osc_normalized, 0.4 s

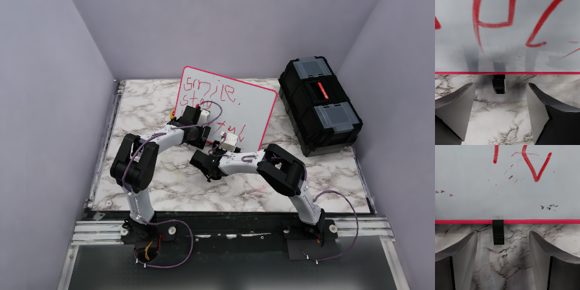R 318 -9 30, 83 -36 -42, -39 -92 3, 60. L 381 133 29, 49 -23 -84, -41 -91 0, 65. Camera -163 42 954, 49 0 -87, -1 -100 0

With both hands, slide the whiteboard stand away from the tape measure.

[0.004, -0.006, -0.002, 0.000, 0.000, 0.000, -0.30, 0.002, -0.003, 0.002, 0.003, -0.001, -0.003, -0.39]
